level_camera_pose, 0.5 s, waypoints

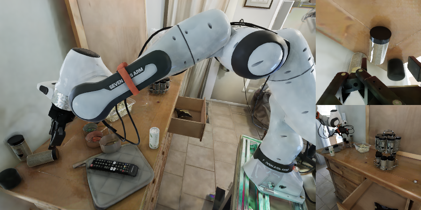R -351 410 389, -47 87 -11, 44 13 -89, 65. Camera 515, 3 54 84, 100 -5 0
R412603347453587489544513411065

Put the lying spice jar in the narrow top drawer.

R399625344453588491543514411065
